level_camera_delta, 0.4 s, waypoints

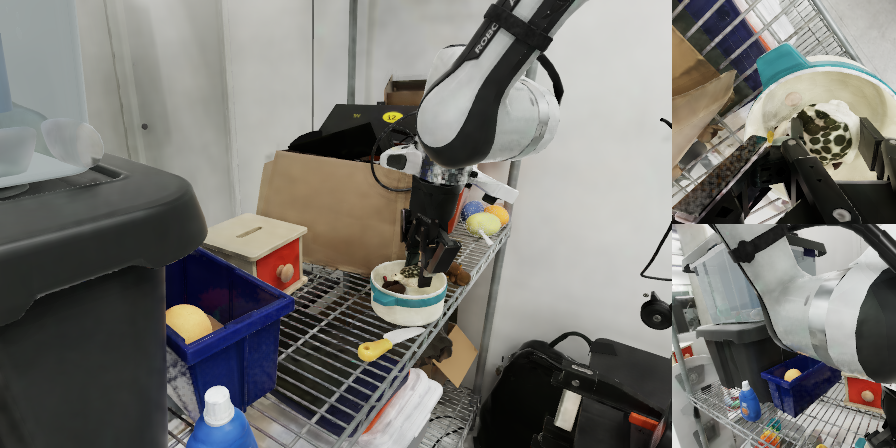R 141 312 600, -9 99 7, 30 9 -95, 43. Camera 377, 1 35 94, 100 -2 0

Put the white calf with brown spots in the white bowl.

R500500500500500500516
